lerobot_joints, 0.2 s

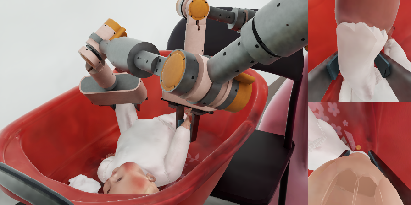R joints 147 -108 -124 -50 27 101 143, 458 32 157, -1 15 -99, -98 21 4, 31. L joints -138 -101 133 -38 -64 52 48, 657 -24 164, 15 -71 -69, -93 -34 14, 52. Camera 95 844 621, 44 -80 -40, -88 -48 0
{"right_j1.pos": 146.8, "right_j2.pos": -108.2, "right_j3.pos": -124.0, "right_j4.pos": -50.0, "right_j5.pos": 26.8, "right_j6.pos": 100.7, "right_j7.pos": 142.9, "right_grip.pos": 40, "left_j1.pos": -138.3, "left_j2.pos": -101.2, "left_j3.pos": 133.3, "left_j4.pos": -37.7, "left_j5.pos": -63.6, "left_j6.pos": 52.0, "left_j7.pos": 47.9, "left_grip.pos": 67}

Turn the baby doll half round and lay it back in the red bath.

{"right_j1.pos": 146.0, "right_j2.pos": -108.2, "right_j3.pos": -125.9, "right_j4.pos": -48.5, "right_j5.pos": 28.9, "right_j6.pos": 96.4, "right_j7.pos": 149.2, "right_grip.pos": 0, "left_j1.pos": -137.9, "left_j2.pos": -100.8, "left_j3.pos": 137.4, "left_j4.pos": -36.1, "left_j5.pos": -66.1, "left_j6.pos": 49.5, "left_j7.pos": 51.7, "left_grip.pos": 15}
